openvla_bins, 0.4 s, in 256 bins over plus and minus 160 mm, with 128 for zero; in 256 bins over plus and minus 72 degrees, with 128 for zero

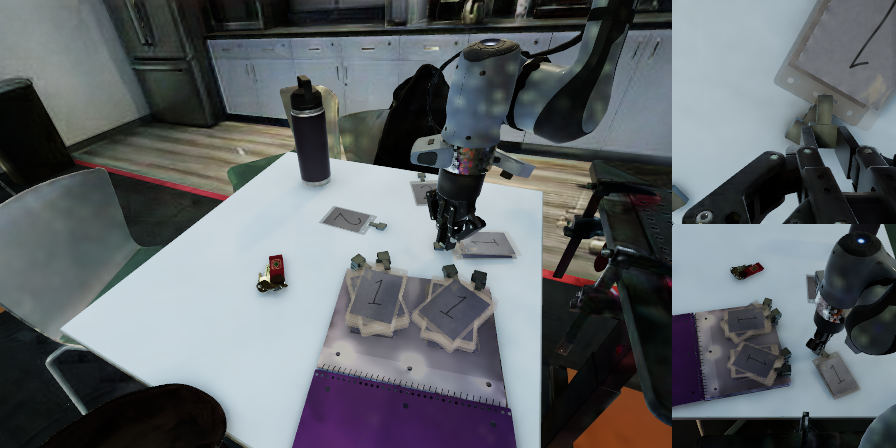R 220 32 649, 4 79 62, 41 55 -73, 20. Camera 467, -7 -79 -61

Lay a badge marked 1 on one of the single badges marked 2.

128 129 128 128 128 128 0
